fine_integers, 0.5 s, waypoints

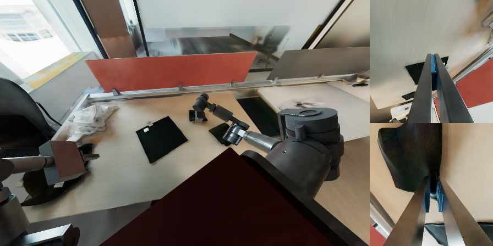R 477 -450 53, 29 -14 -95, -77 55 -31, 9. L 454 211 198, 32 -36 -88, 94 3 33, 0. Base. Head -34 50. Camera 46 -43 694, 53 -36 -77, -56 -83 0
47659,-44962,5282,-13484,25922,-3816,874,45442,21050,19826,19012,18412,-283,0,0,0,0,-5929,8718

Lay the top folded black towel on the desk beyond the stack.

47384,-44295,2282,-13964,26492,-3484,0,45397,21069,19746,19088,18396,-303,0,-2,-1,1,-5886,8721
